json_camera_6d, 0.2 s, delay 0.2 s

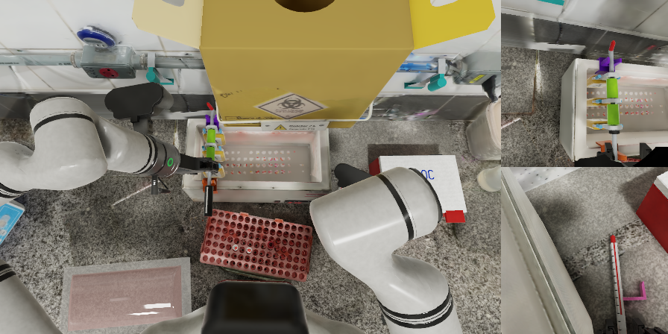R 213 118 822, 12 6 99, 89 43 -13, 28. L -97 4 637, 30 11 95, 95 -8 -29, 39. Camera 845, 0 -29 -96
{"right": {"position": [0.213, 0.118, 0.822], "rotation": [0.435, -0.901, -0.001, 0.893, 0.431, -0.130], "gripper": 0.028}, "left": {"position": [-0.097, 0.004, 0.637], "rotation": [-0.044, -0.991, 0.127, 0.953, -0.080, -0.291], "gripper": 0.039}}

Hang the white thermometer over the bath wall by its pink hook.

{"right": {"position": [0.213, 0.122, 0.828], "rotation": [0.428, -0.904, 0.002, 0.896, 0.424, -0.130], "gripper": 0.000}, "left": {"position": [-0.097, 0.004, 0.637], "rotation": [-0.044, -0.991, 0.127, 0.953, -0.080, -0.291], "gripper": 0.040}}
